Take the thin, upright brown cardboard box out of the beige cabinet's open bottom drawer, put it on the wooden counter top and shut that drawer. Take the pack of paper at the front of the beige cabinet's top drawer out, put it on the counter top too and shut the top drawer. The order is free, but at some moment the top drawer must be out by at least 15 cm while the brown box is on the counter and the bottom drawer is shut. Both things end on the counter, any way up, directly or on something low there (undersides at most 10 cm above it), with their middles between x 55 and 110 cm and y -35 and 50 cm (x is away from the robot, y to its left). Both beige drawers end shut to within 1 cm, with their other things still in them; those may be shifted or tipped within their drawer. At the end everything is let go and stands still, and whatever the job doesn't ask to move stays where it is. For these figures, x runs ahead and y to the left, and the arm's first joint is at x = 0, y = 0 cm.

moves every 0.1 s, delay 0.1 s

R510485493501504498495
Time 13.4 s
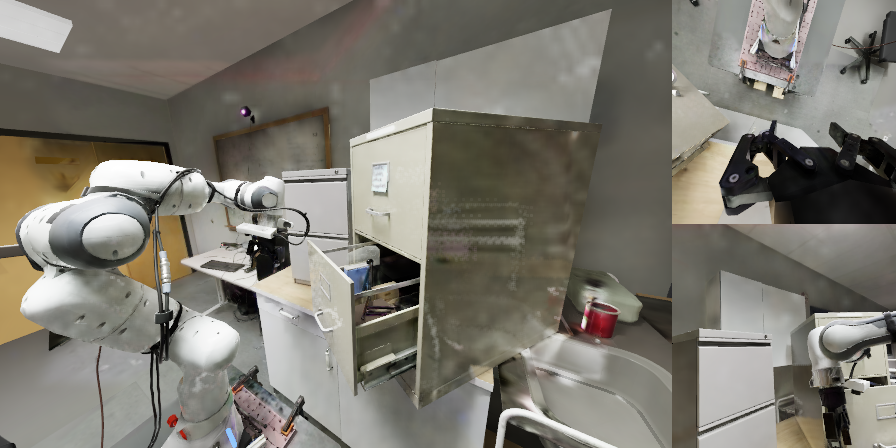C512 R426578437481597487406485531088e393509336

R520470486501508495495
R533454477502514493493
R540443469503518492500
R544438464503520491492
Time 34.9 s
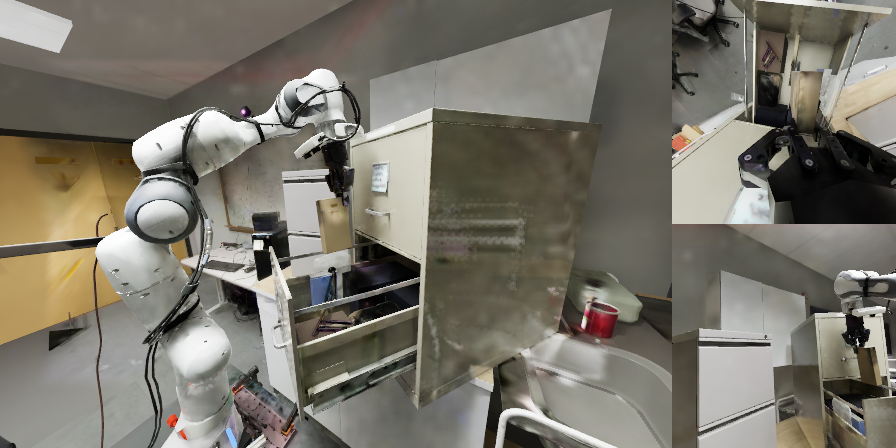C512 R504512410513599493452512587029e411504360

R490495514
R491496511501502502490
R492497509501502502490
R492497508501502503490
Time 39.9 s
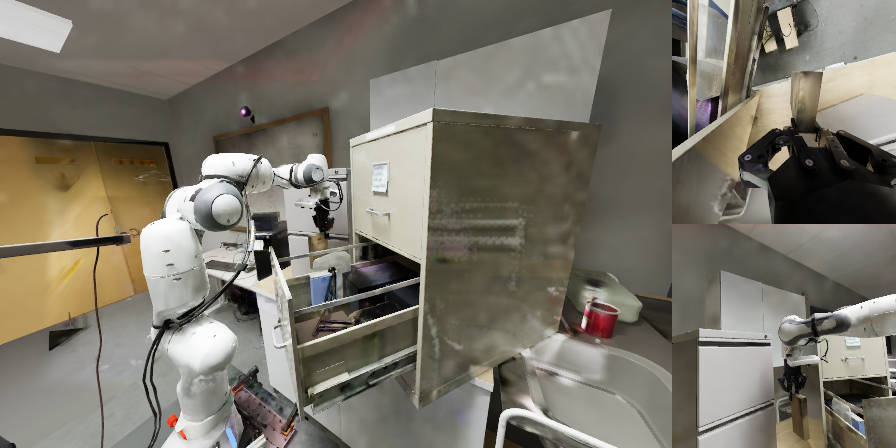C512 R484562483504600502435502576029e418506381

R500537513502494500490
R501542515502494500490
R500534511502495499490
R500536511502495499490
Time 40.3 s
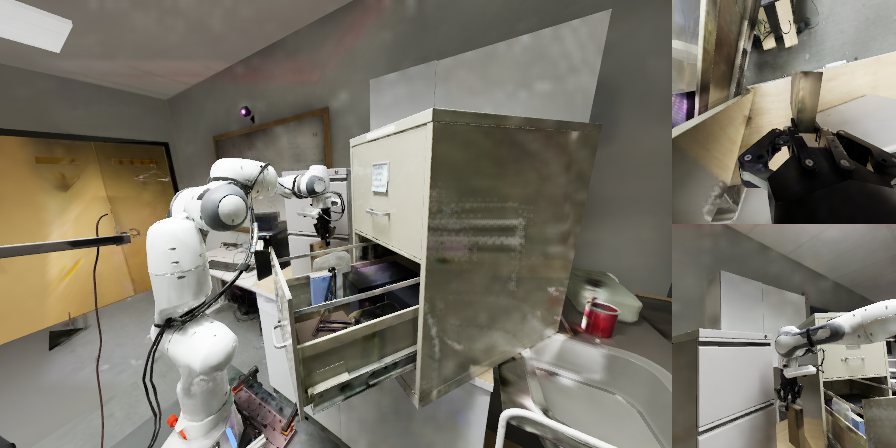C512 R484574489504600502433501574029e419507385

R500538511502494499490
R500542512502494499490
R499534508502495499490
R499536508502495500490
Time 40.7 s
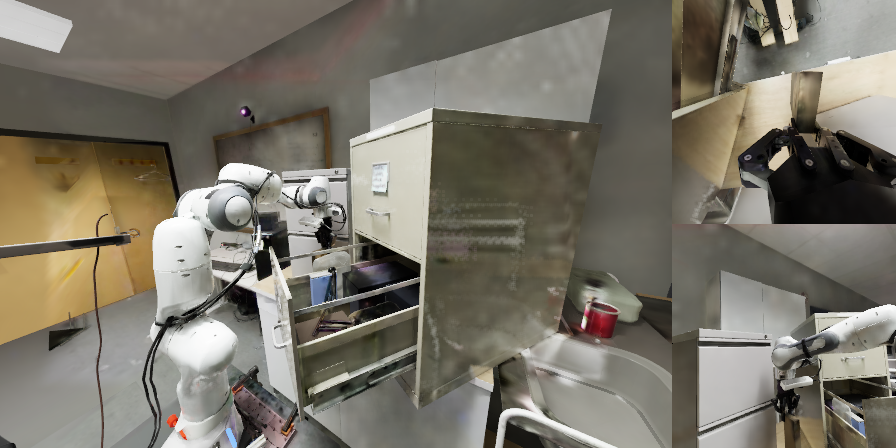C512 R484584493504600503431501573029e421508388

R499538508502494500490
R499542509502494500490
R499534506502495499490
R499536505502495499490
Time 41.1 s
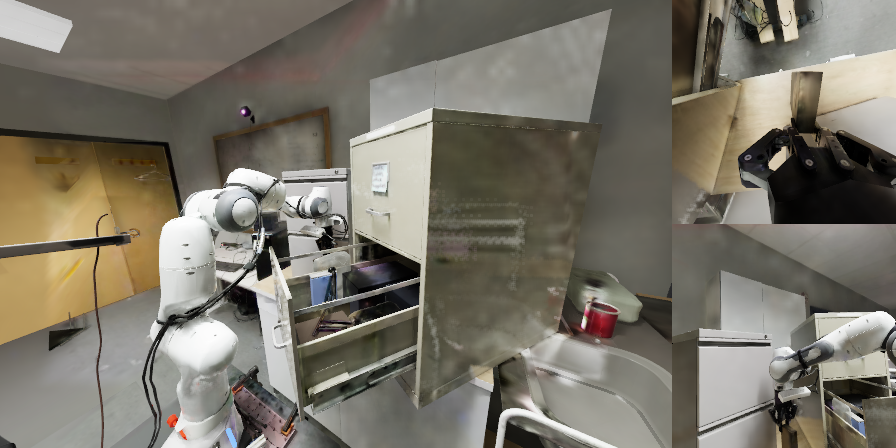C512 R485595496504600503430500571029e422510391

R499539504502495499490
R499542504502495499490
R498542501501496500490
R498541499501496500490
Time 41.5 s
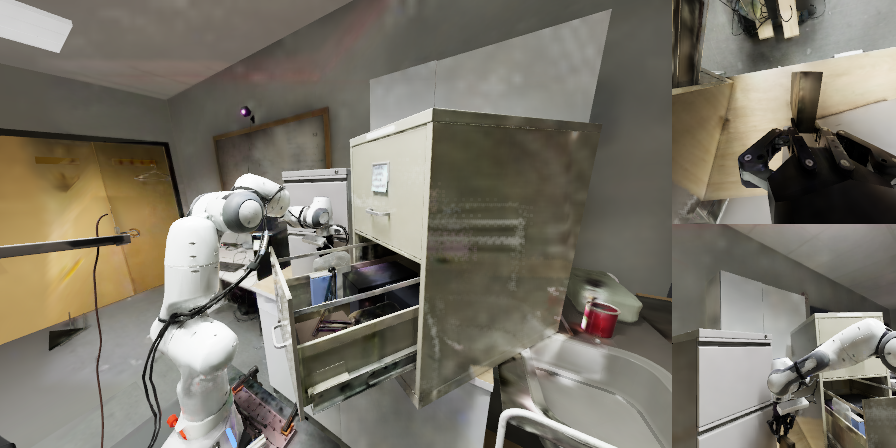C512 R485609498504600503429500570029e424512395

R498534498502497500490
R498529497502497499490
R497523496502497499490
R497521495502497499490
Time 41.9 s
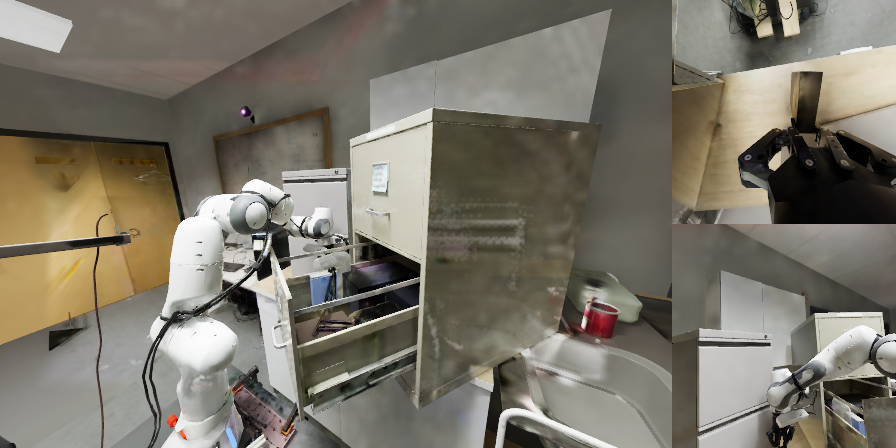C512 R485617499504600503428500570029e426514398

R497513494502497499490
R497507494501497499490
R497502494501497500490
R497500495501497500490
